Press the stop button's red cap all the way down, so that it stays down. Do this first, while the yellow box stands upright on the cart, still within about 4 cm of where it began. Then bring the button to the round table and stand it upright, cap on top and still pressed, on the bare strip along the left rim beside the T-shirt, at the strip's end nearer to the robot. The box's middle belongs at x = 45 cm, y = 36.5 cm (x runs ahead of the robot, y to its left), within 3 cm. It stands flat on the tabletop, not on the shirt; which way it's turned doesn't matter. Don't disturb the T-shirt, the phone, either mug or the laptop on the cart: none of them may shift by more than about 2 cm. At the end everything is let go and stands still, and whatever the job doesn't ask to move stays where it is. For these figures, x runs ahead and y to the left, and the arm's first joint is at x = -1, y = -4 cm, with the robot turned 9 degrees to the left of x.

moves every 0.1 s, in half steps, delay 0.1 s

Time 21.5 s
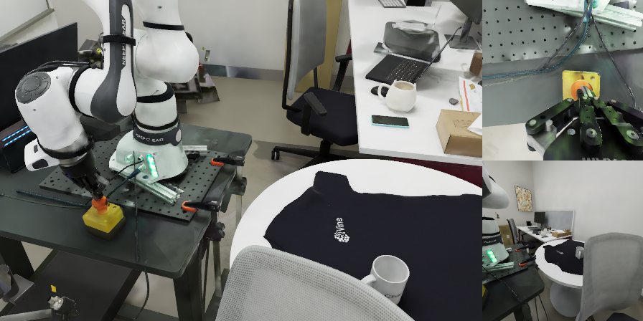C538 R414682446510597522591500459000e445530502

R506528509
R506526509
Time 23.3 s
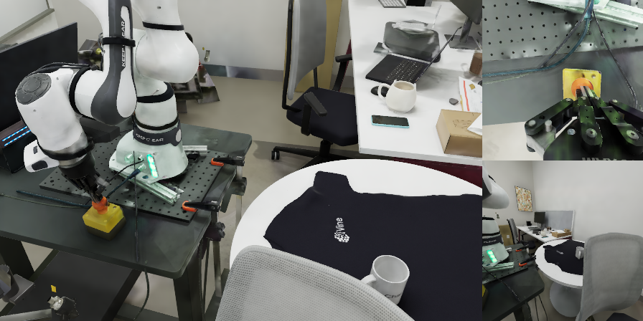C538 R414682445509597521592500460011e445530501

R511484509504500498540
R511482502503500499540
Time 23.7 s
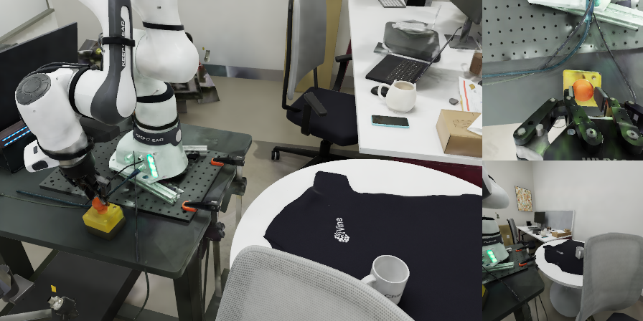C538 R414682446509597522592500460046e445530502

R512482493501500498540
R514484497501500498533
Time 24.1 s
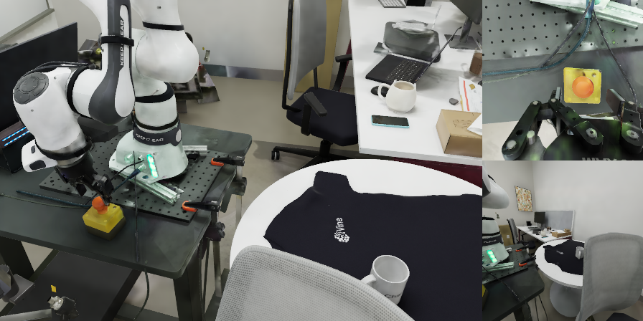C538 R413681445509597522592500460081e445530502

R516488501501500498508
R514488500
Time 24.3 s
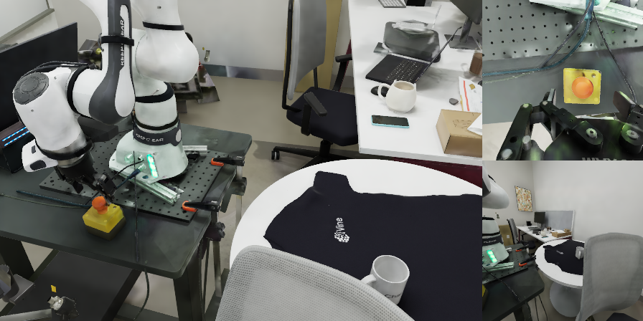C538 R414681445509597522592500460089e445530502

R511490498
R508494498
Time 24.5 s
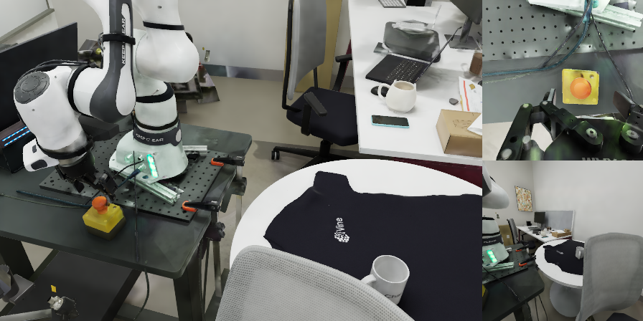C538 R415680445510597522592500461089e446530503

R506498499
hold
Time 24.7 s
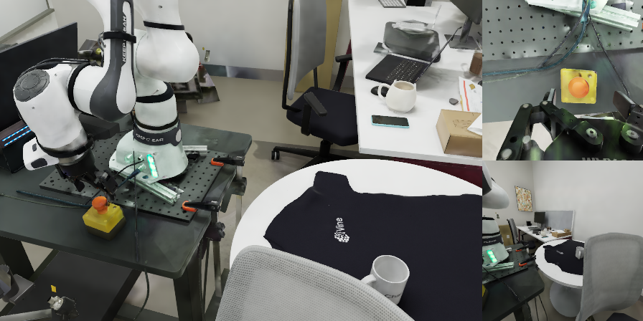C538 R415679445510597522592500460089e446530504

R503504502
R501504503
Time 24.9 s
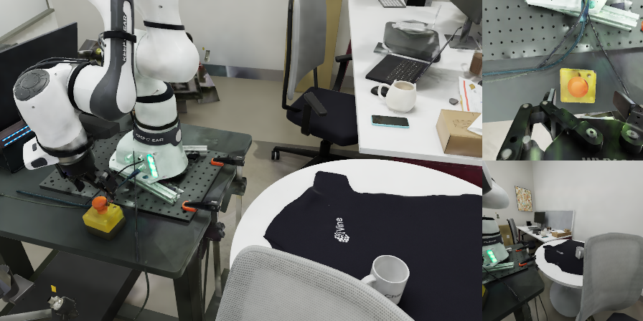C538 R415679445510597522592499460089e446530504

R501504503
R501504503
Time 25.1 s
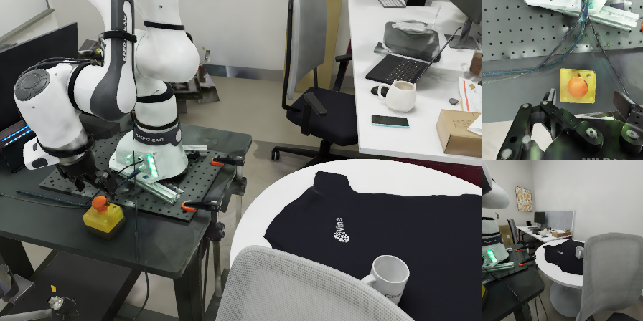C538 R416679445510597522592499460089e446530504

hold
hold
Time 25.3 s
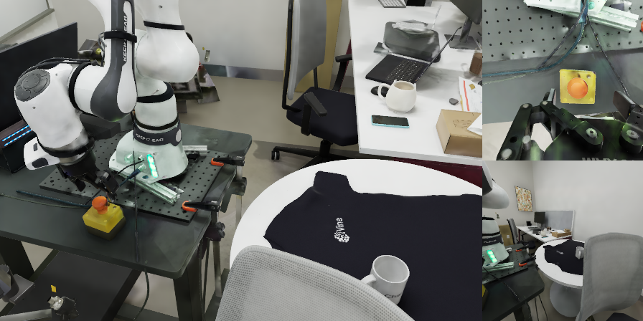C538 R416679445510597522592500460089e446530504

hold
hold
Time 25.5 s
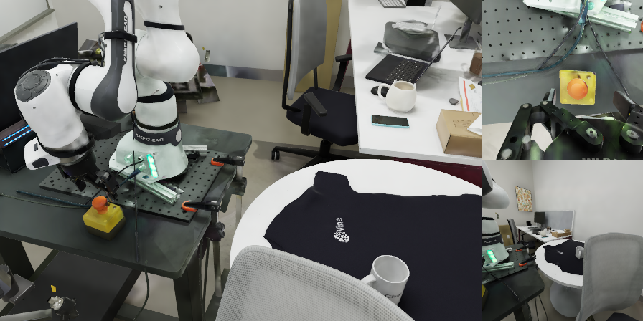C538 R416680445510597522592500460089e446530504

hold
R497514498
R496528499
R497550501
R496570502
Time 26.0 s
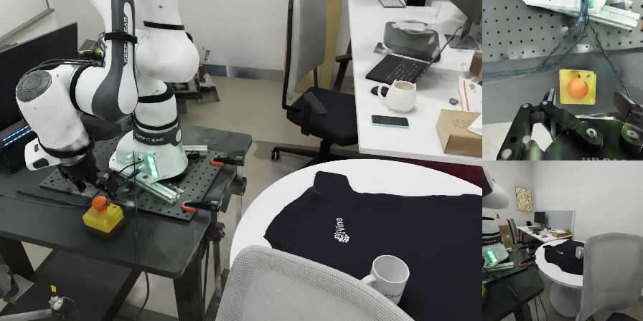C538 R416681445510597521592500460089e445530502

R496582502
R497590501
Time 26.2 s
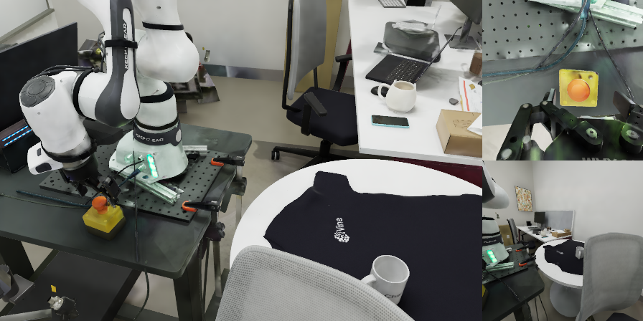C538 R416686445509597521592500460089e443530497

R496582499
R497572498
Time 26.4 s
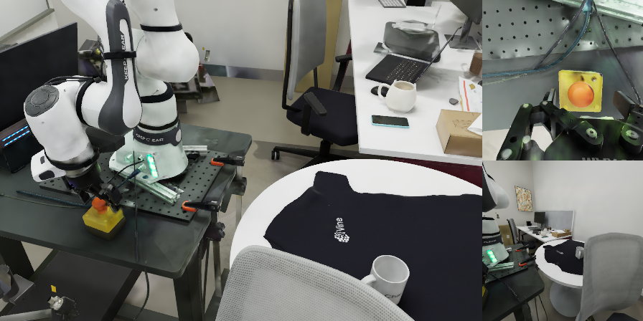C538 R416692446509597521591500459089e439530489

R496550495
R494530491
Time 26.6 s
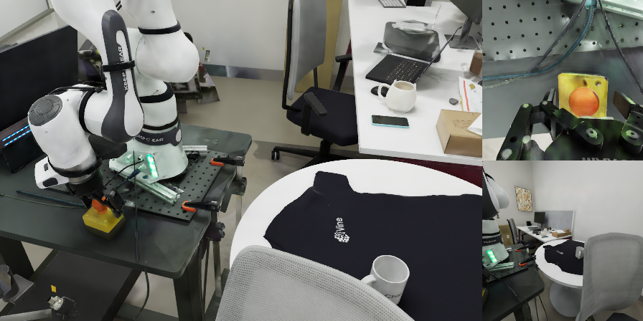C538 R416696447510597522591500459089e437531484

R493516488
R494508487
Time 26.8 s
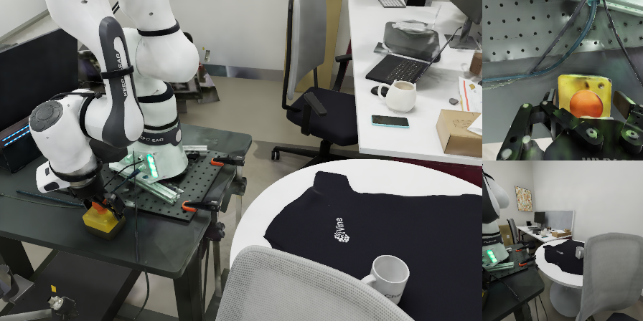C538 R416697447510597522591500459089e436532481

R494506487
R495506489
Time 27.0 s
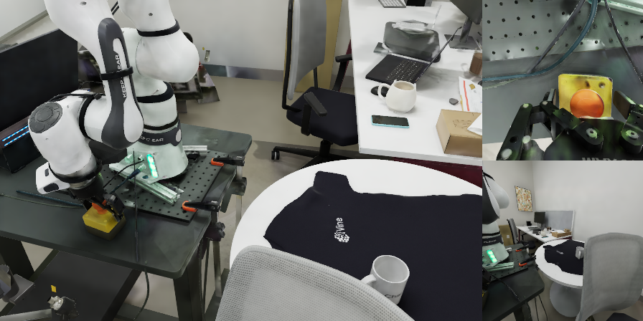C538 R416697446510597522591500459089e435532480

R496506492
R496506495
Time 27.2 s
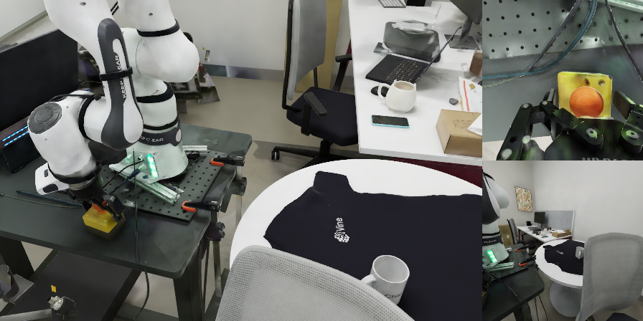C538 R416697445510597522591500459089e435532480

R498504499
hold
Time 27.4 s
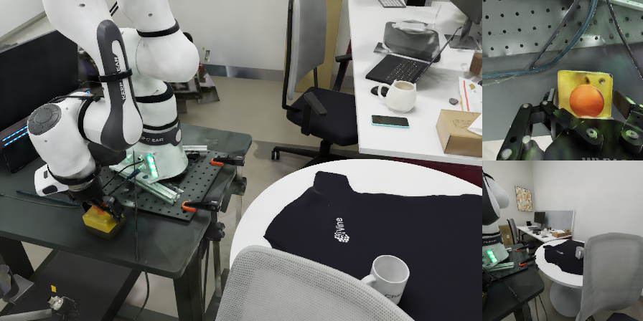C538 R416698445510597522591500459089e435533479

hold
hold
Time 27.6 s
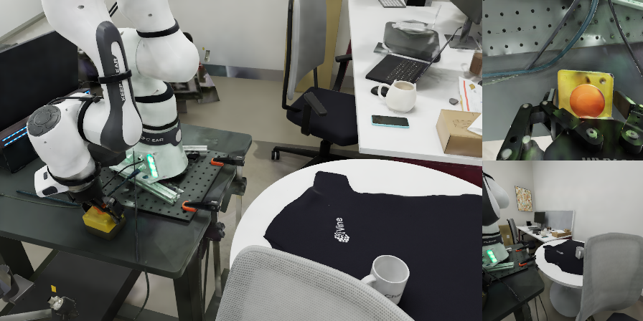C538 R416698445510597522592500460089e435533478

hold
hold
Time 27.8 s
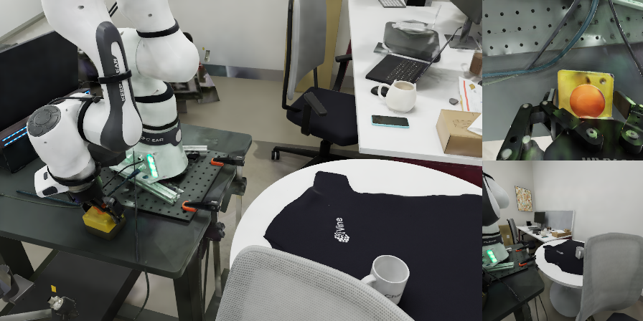C538 R416698445510597522592500460089e435533478

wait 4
R499498502500502500460
R499496502500502500460
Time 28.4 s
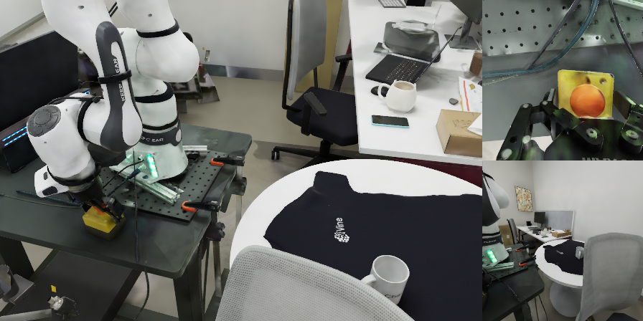C538 R415698445510597522592500460086e435533478

R500496500500500500460
R500496500500500500460
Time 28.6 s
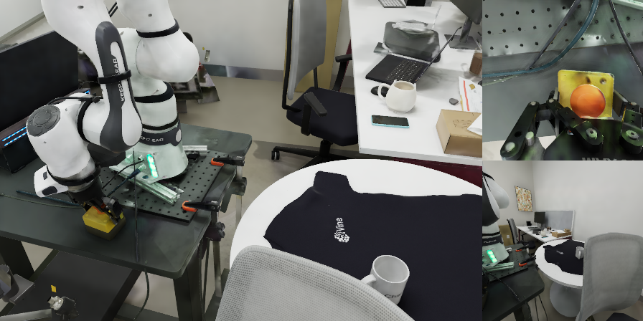C538 R415698445510597522591500459076e435533478

R500482500500500500460
R500468500500500500460
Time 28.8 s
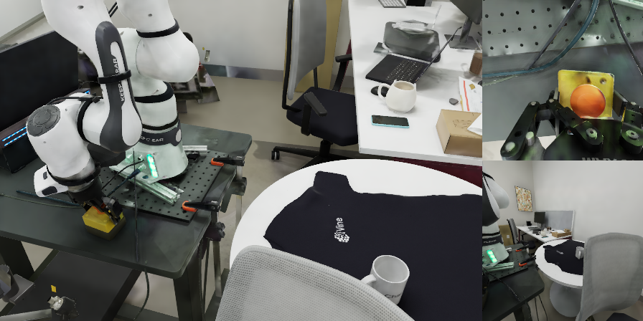C538 R415698445510597522591500459076e435533479

R499440497
R498414496
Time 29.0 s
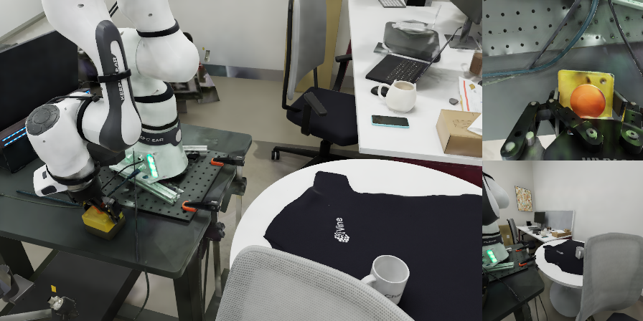C538 R415697445510597522591500459076e436532481

R496386492
R492368490
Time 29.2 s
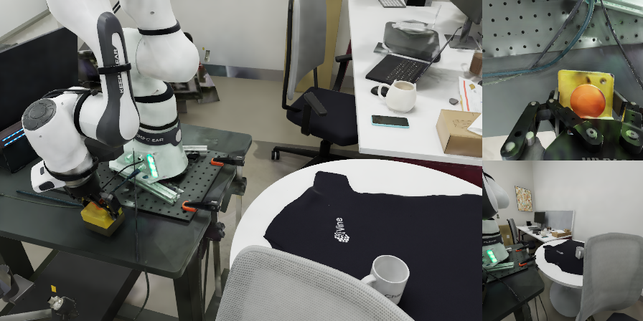C538 R415691444511597523591499459076e439531488

R491370489
R488382492
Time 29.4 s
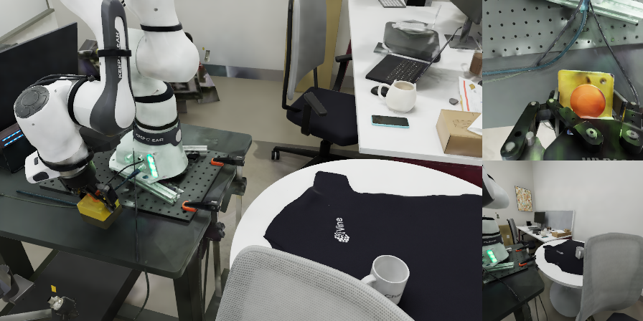C538 R415682443512597522591498459076e443530498

R491418499
R492452504
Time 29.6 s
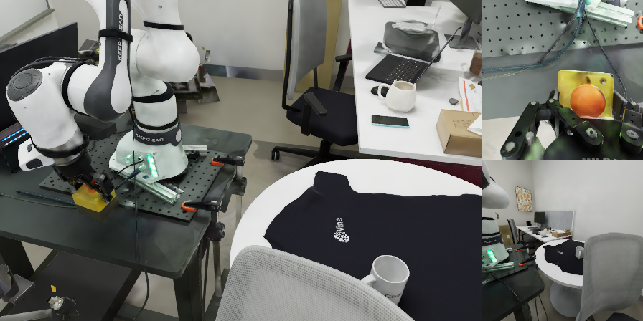C538 R415675441511597521591498459076e447530506

R492476509
R492490512
